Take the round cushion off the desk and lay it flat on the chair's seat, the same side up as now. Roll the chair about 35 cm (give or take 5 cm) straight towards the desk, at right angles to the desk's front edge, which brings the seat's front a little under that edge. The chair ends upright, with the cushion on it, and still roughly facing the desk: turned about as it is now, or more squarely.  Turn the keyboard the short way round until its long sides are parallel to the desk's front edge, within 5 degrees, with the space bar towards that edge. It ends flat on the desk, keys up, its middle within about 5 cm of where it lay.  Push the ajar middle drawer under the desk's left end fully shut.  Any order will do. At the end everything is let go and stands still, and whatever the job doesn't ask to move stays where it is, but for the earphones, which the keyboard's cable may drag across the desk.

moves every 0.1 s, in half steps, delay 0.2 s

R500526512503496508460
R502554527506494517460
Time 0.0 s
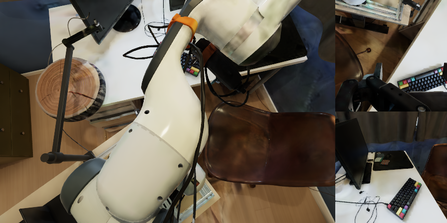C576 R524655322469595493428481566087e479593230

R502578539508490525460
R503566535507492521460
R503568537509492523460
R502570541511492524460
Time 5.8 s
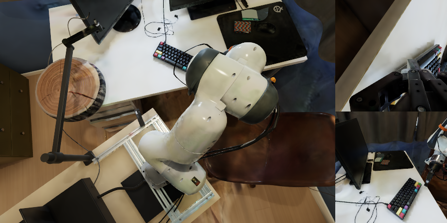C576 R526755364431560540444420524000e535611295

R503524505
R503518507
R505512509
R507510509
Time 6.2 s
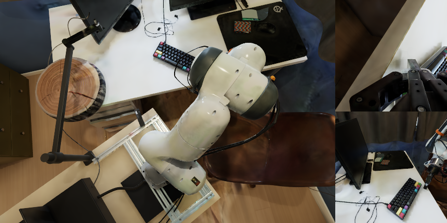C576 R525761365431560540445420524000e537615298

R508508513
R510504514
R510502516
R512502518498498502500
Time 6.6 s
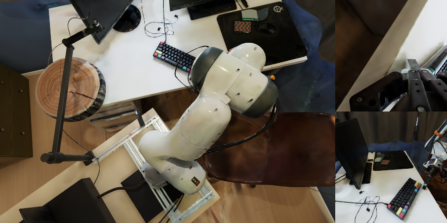C576 R526763366431560540445420524000e538616299

R512502518498494502500
R512502516496492501500
R514502518495488503500
R517502523493486503500
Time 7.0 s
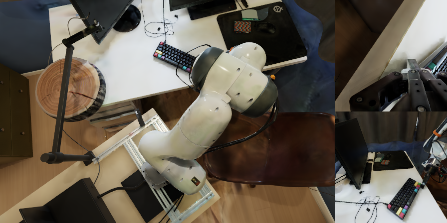C576 R528763369431560541444420522000e539618300

R522502529493484503500
R525502534493482503500
R527502536493480503500
R527502538493480505500
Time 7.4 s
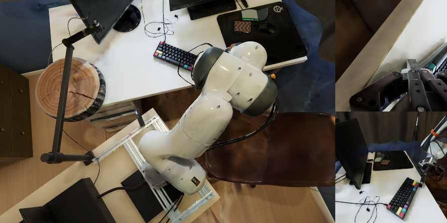C576 R530763372429560536442421518000e540620301

R527502538493478505500
R525504538492478503500
R525504540492478503500
R523504540492478503500
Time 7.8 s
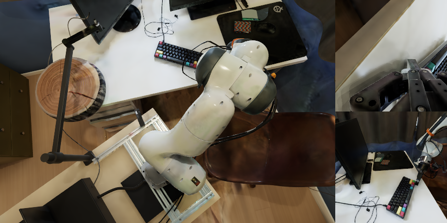C576 R534762378426560530441420512000e542625304

R521504539492476501500
R521504539490476501500
R515504535490480501500
R514504528490482501500
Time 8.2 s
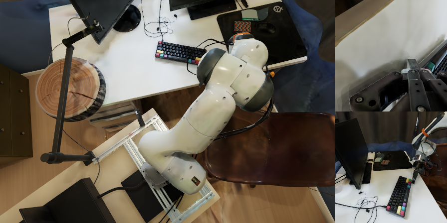C576 R538762384423559523440420506000e544630307

R507500509490488501500
R503492494490492501500
R499472478488494500500
R499454467488494500500
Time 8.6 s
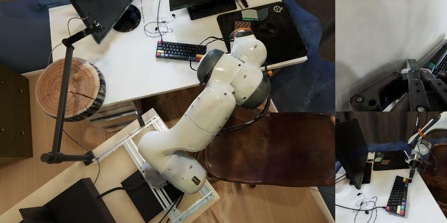C576 R539763389421559518440420502000e545635309

R499432467488494498500
R497416467488496498500
R473420488486496488500
R451432505483498475500
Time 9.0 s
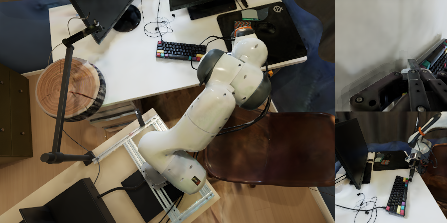C576 R540759389421559518440420501000e544634309

R440450511482498471500
R428466522481498463500
R427478528482498459500
R441484520483500463500
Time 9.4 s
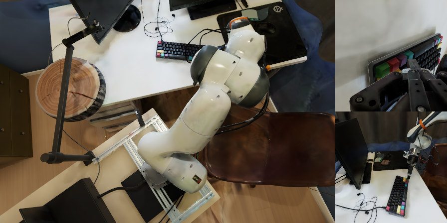C576 R535751394426565517434425503000e538626308

R442488522483502461500
R446490525484502459500
R455490520485502463500
R450488527485502462500
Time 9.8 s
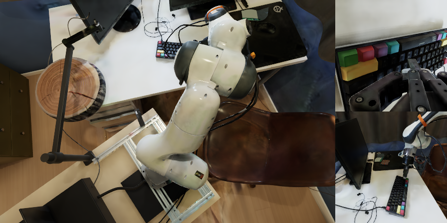C576 R525750402439578513422438506000e527621310

R449490531486504460500
R458490528487504462500
R454490538488504460500
R455492544488504460500
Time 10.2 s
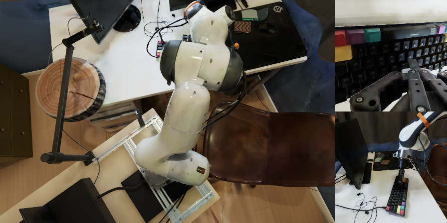C576 R516750409453588510412452509000e518620312

R463492543489504462500
R458498551490506460500
R462506553490506460500
R466512554491506462500
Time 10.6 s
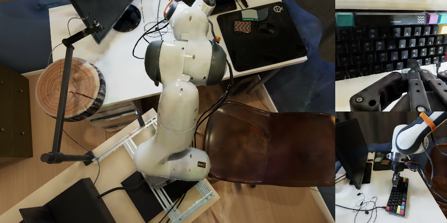C576 R507748416469595506406468510000e508620315

R480512540492504471500
R489514535494504475500
R496512528493504477500
R498510526493504477500
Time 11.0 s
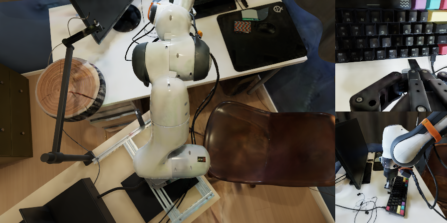C576 R499749423483598504402482512000e499624318

R495508521493504479500
R493506517491504480500
R496504514490504482500
R498502512492504483500
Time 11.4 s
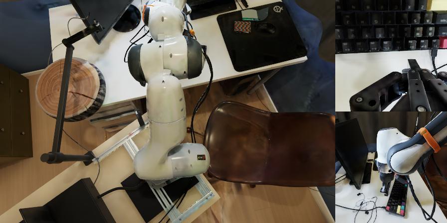C576 R497751427490599504401489513000e495628320

R501500510492504483500
R499500508492504483500
R501498504492502485500
R504496501494502487500
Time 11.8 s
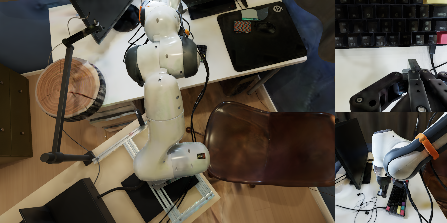C576 R495753429494600503401494513000e493631322

R508494499494502489500
R513492496493504491500
R513492494493504491500
R511492494493504491500
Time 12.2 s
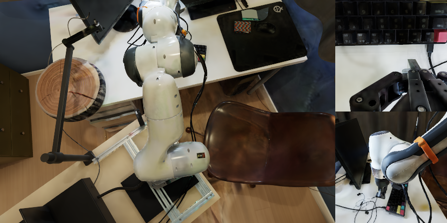C576 R493753430496600502401496513000e492633323

R507494495495502493500
R502496498
hold
hold
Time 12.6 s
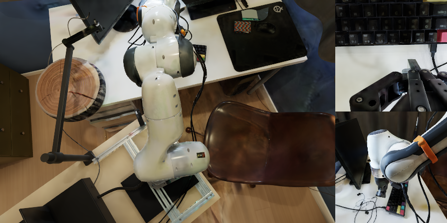C576 R495752430499600500401499514000e491633323

hold
hold
hold
hold
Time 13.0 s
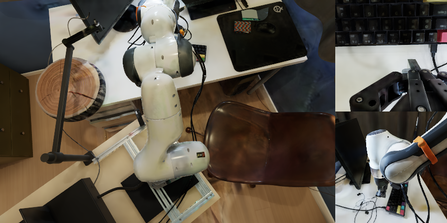C576 R495752430500600499401500514000e491634323

hold
R496520497502496500500
R494540497500494500500
R495550493502494500500
R495554495502494500500
R495540493504494501500
R494526489506494501500
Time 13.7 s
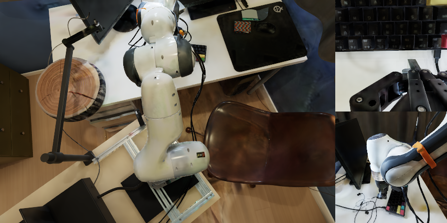C576 R495757428500600498401501514000e490635324

R492512485506494503500
R491504478506492503500
R490498474504488503500
R488494470504486503500
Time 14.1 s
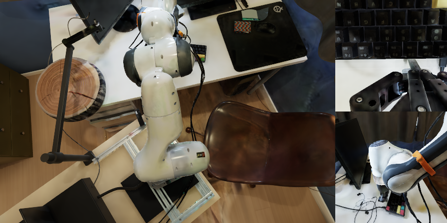C576 R495762427501600498401501513000e490637324

R485488463504484503500
R484484459504482503500
R480484443503476505500
R478486428501470504500
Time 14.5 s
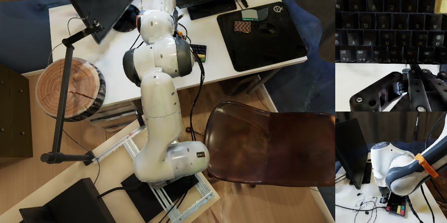C576 R494763426502600499400502509000e490636324

R478486416501466504500
R479486408499466504500
R482486404499464504500
R486486401499464504500
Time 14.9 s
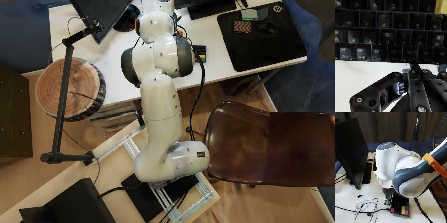C576 R492762421501600500400501497000e490631322

R487486393497464504500
R491486398500464502500
R495484410500470502500
R496486419499476504500
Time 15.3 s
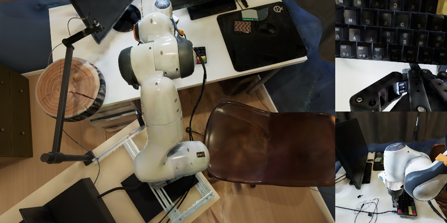C576 R491762412501600500402501482000e490625318

R496480441499482504500
R495474463501488504500
R492458483501492504500
R490442499501494504500
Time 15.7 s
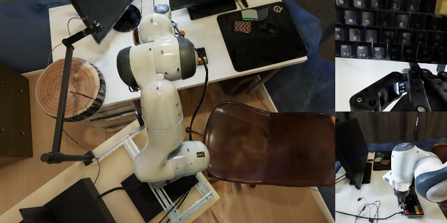C576 R490762405502600499404501473000e490621315

R492438497501494504500
R493438493501494504500
R494454489500494502500
R496470485500494502500
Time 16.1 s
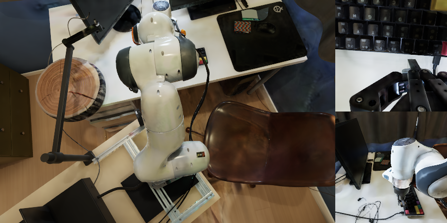C576 R489756406501600500404501472000e491618313

R496482483
R496488483
R496490483
R496490483
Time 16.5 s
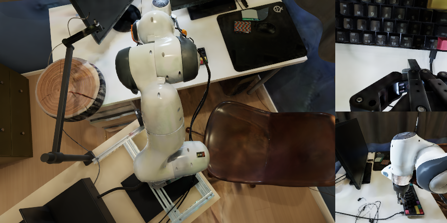C576 R489753407501600500404501471000e491616312

R496488483
R498488486
R499490492
R501494496
hold
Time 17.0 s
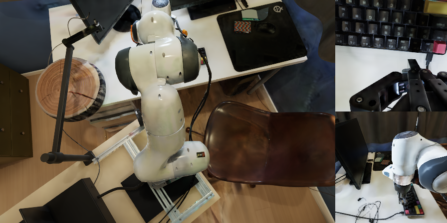C576 R489752405501600500405500470000e491615311

R500504502
R499506504
R499506504
R499504506
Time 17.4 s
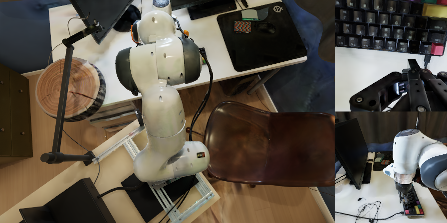C576 R489751404500600499405500469000e492614310

R501504506
R501504506
R501504506
R501504506
R501504506
R501504506
R501504506
R499504504
R499504504
R499502504
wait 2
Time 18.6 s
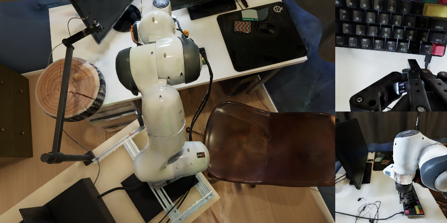C576 R489751404500600500405500469000e492615310

hold
hold
hold
hold
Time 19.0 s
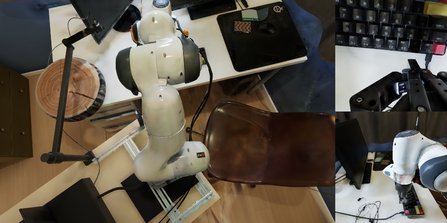C576 R489751405500600500405500469000e492615310

R483486477503492496540
R468472457507482491540
R456462441510476487540
R445450421512474488540
R442442409514474486540
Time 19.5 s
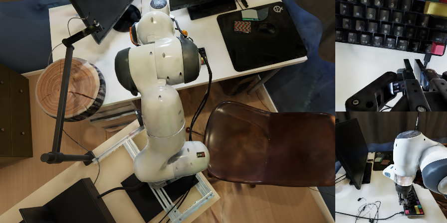C576 R487751404503600502407503464016e491614309

R453442408512476488540
R453444404514474488540
R453446404514472488538
R459452409514476490528
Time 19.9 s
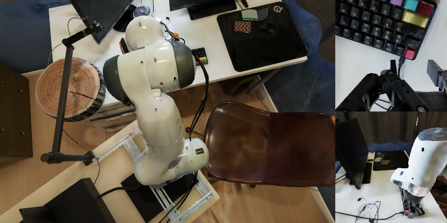C576 R478746396510599509414513450055e487607301

R453454408513474492519
R451456408515472492509
R456460415513476494500
R452462412513474494500
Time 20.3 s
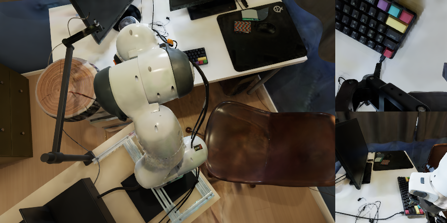C576 R470741387514597518425522438087e486601292

R448464414515472494500
R455468423513476496500
R451470418514474498500
R447472418514472498500
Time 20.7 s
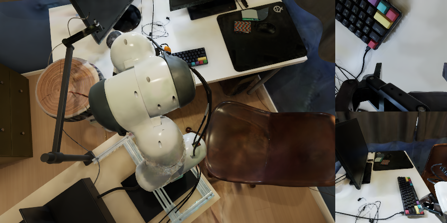C576 R461737377516595527438531428088e486596284

R454476427512476498500
R450478424512474498500
R444478423514470498500
R453480431514474500500
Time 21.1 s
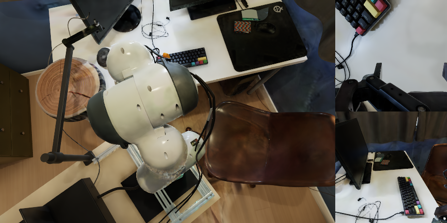C576 R453735369515592536451539422088e487594278

R448482426514474498500
R444484423516472498500
R453484433514476498500
R451488430516474498500
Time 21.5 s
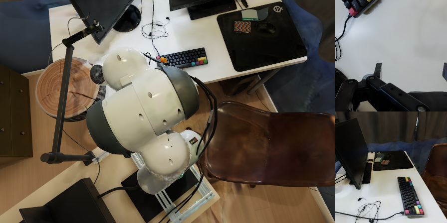C576 R444734360510589545466546418088e487592275

R451488430521472495500
R462488440519478497500
R459492437521478497500
R455494435523474497500
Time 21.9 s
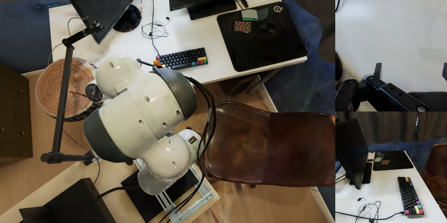C576 R435735352503585553481552417088e486592272

R464494444521478497500
R458498441522476499500
R454500439524472499500
R463502448520478501500
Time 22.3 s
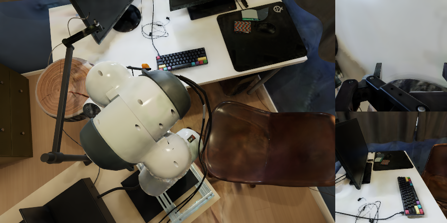C576 R427736343497580560494560420088e484592270

R458508443520476501500
R452514441522472501500
R461514450518476503500
R455520445520474505500
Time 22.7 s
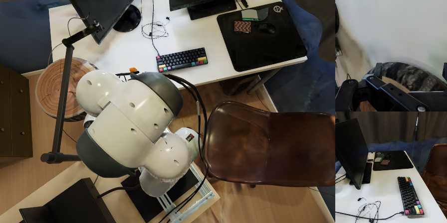C576 R420736336487573567506568427088e481592268

R450522442520470505500
R459520452518474505500
R453524445518472505500
R449526444519470507500
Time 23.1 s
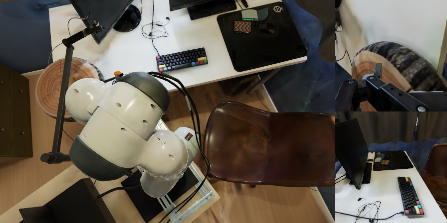C576 R411739328475567570517574435088e476593268

R459522452515474506500
R457526447515474506500
R459524452515474506500
R460522454515474506500
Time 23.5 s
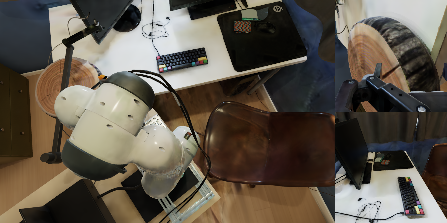C576 R403742321463560571525580445088e470596269

R475518464509482505500
R480516471507486505500
R481512475507488505500
R479508477507488505500
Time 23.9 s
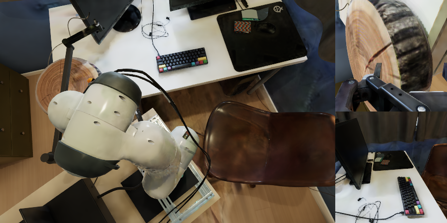C576 R397746315453555569530583454088e464598270

R481508477507488505500
R485508480505490505500
R486508482505492505500
R488508484505492505500
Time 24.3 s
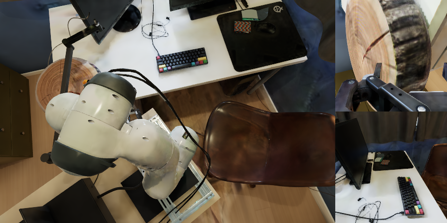C576 R394747312448552567532585459088e461600270

R488506484505492505500
R490506484503494505500
R494504489501496504500
R497502492
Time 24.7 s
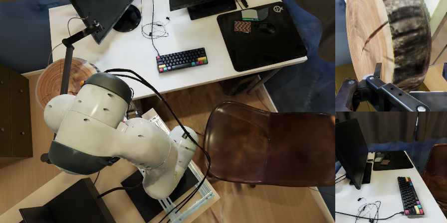C576 R391748310444550566533587462088e459601271

R501500494
R503498496
R505498497
R505498497
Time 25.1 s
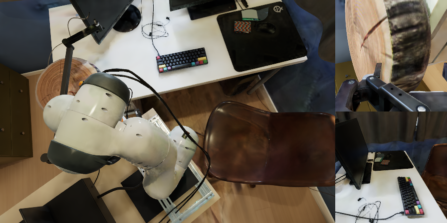C576 R390749309443550565533587463088e458602271

R505498497
R507498497
R507498497
R506498499
